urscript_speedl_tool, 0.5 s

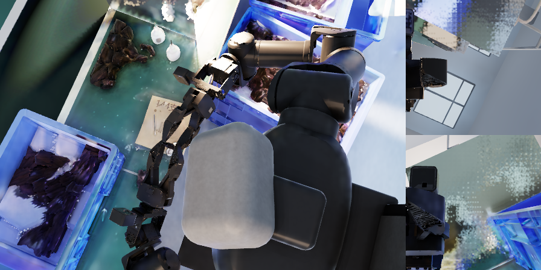R -86 865 170, -55 0 -83, 35 91 -23, 63. L -85 861 169, 29 -26 92, 83 -42 -37, 38. Camera 1084, 0 98 22, 100 0 0

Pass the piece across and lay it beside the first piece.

speedl(in_tool([-0.001, 0.008, -0.046, -0.04, 0.03, 0.00]), a=5) # right
rq_move(78) # right
speedl(in_tool([-0.001, 0.001, -0.007, -0.01, 0.00, 0.00]), a=5) # left
rq_move(166) # left
